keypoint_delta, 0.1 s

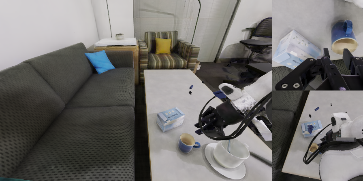R 259 394 298, -44 88 19, -34 3 -94, 31. Camera 511, -1 55 84, 100 2 0

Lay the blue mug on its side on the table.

R492496497498499503493497495
